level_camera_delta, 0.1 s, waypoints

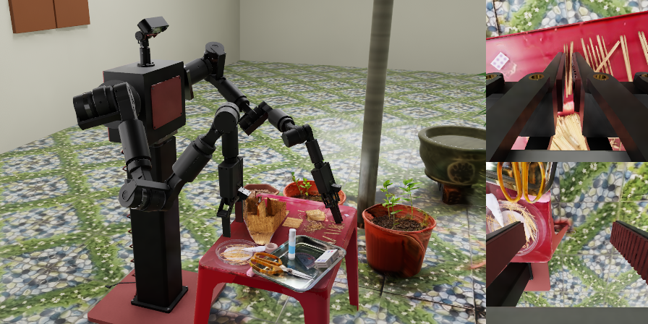R -29 703 1341, 3 100 1, -36 2 -93, 86. L 366 867 1741, 35 92 -20, -50 0 -87, 7. Camera 886, 0 34 94, 100 0 0

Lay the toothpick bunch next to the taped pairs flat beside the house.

R500500500 L499480501501499500493
